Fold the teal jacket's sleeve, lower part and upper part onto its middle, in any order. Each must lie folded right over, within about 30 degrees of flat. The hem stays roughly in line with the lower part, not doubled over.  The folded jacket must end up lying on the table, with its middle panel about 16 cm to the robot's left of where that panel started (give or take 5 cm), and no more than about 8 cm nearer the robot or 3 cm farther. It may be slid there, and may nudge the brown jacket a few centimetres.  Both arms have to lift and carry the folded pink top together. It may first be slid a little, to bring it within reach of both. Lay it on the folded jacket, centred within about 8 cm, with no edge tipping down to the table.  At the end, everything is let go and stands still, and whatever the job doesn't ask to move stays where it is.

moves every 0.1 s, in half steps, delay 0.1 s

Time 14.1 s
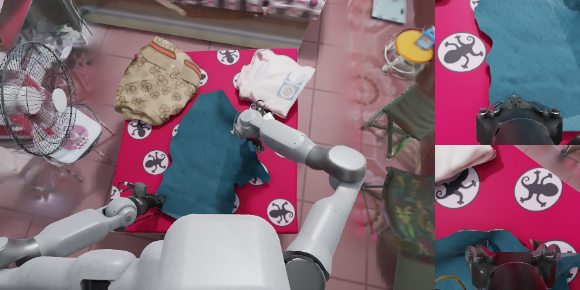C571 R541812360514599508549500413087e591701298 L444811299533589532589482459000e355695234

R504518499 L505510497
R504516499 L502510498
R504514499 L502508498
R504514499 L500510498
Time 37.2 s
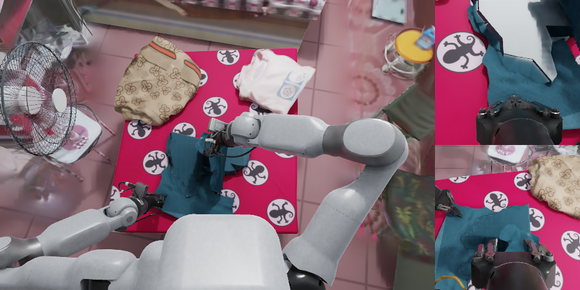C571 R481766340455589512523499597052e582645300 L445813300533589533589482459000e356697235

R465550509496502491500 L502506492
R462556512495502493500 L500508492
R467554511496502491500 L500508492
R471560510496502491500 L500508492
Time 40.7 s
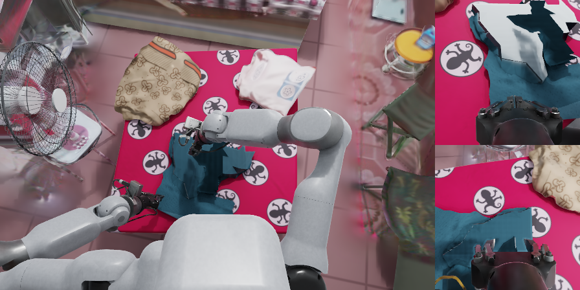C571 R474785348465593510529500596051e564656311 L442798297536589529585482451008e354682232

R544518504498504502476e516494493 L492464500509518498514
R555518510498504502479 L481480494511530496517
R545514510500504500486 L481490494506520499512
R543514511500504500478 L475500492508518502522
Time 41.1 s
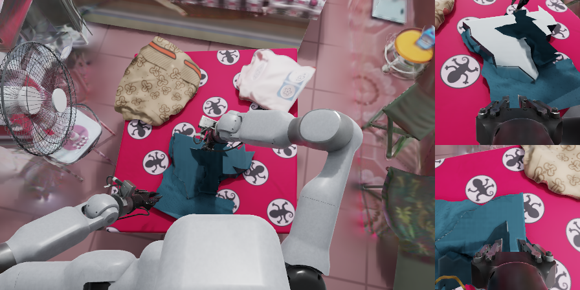C571 R485789350465593511532501595028e570656310 L439793297541586529577484438020e353672230

R551518511500504502481 L480498487511528496519
R547518508498504500487 L475502490506518499513
R539526507498504500488 L477502495506516499521
R541536511500504502491 L484498490509524496519
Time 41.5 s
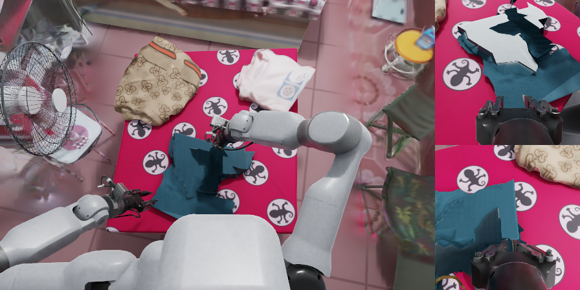C571 R493793353464593511534502594002e575658308 L436792295548583527565486425045e354667228

R549542509 L475502492508520500512
R523520505 L474502490511522498521
L474498488515530495518
R496498501 L466518486513530499525
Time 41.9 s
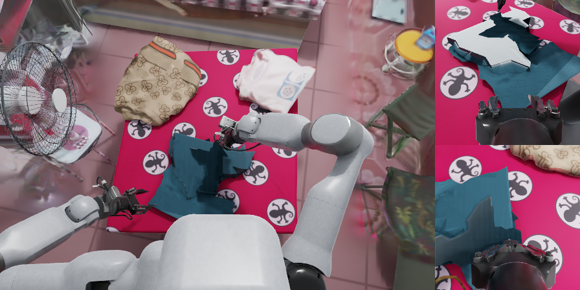C571 R500798354465593511536502593000e577661308 L431792293555580525549493413073e354664228

R496498499 L468532489513526499516
R496498499 L481538494509516498509
R496498499 L487540493502508498500
R496498499 L499530496502506498500
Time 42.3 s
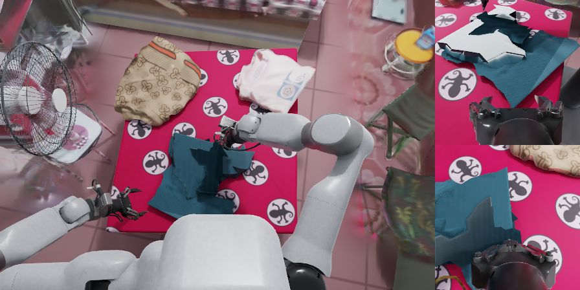C571 R499798354465593511536502593000e577661308 L426799292559578522537498407088e354667229

L498524498
L500518498502504498500
L500516498
L500514498
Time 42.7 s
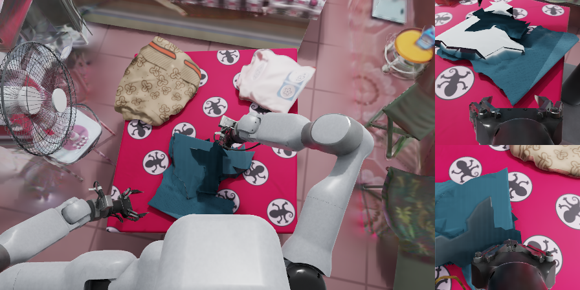C571 R499798354465593511536502593000e577661308 L425803291559577522535500406088e353671230

L502512498
L502510498500504498500
L500512498
L500508500
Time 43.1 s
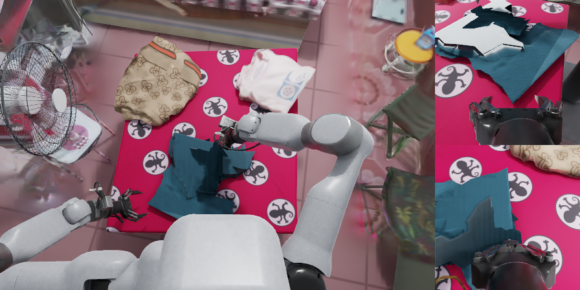C571 R499798354464593511536502593000e577661308 L424806291560577521534500406088e353673230

L504502499
L507500497
L507500497
L504498499
L504498499
L504498499
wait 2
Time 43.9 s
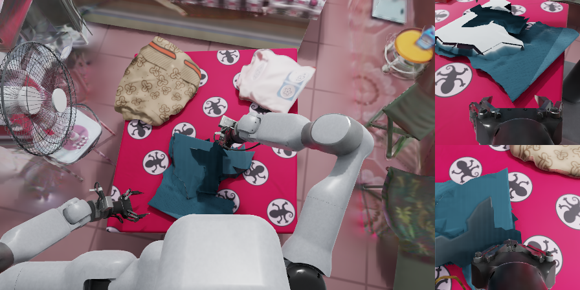C571 R499798354464593511536502593000e577661308 L424807291560577521534499406088e353675230

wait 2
R502514498 L511516505
R504524499 L521528507
R507528497 L523530509
R506524499 L515524507502500500500
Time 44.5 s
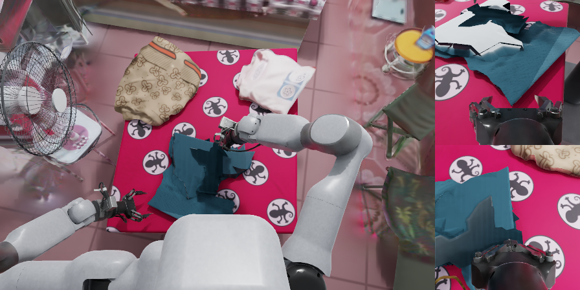C571 R499801353464593511536503593000e576663309 L428811291561577521533499406088e353679231

R506518501 L508520508
R504516501 L507516506
R504512501 L505514503
R504512501 L505512503
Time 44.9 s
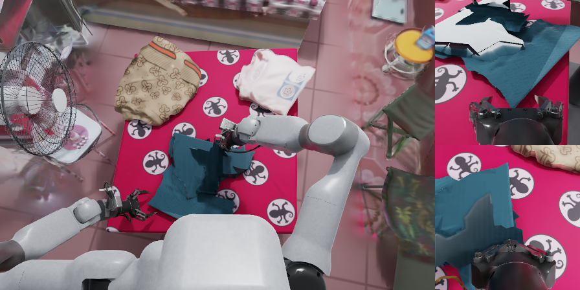C571 R499803353464593511536503593000e576665309 L431814292561576521533500406088e354684232

R504512501 L503512503
R504512501 L503512503
R504514499 L503512505
R504512499 L501508504
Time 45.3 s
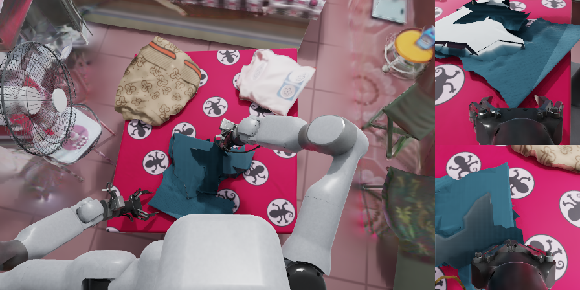C571 R499804354464592511536503593000e576665309 L432816293561576521533500406088e354686232

R505510497 L498504502
R505510497 L496502501
R505510497 L496502501
R505510497 L496502501
R505510497 L496502501
R505510497
